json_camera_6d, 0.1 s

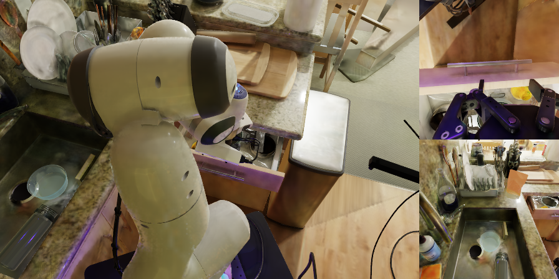R 19 61 1039, -13 55 82, -95 -32 6, 82. Camera 1003, 1 -61 -80
{"arm": {"position": [0.019, 0.061, 1.039], "rotation": [-0.298, 0.772, -0.562, -0.945, -0.320, 0.061], "gripper": 0.082}}

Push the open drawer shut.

{"arm": {"position": [0.040, 0.086, 1.017], "rotation": [-0.291, 0.804, -0.519, -0.941, -0.339, 0.003], "gripper": 0.082}}
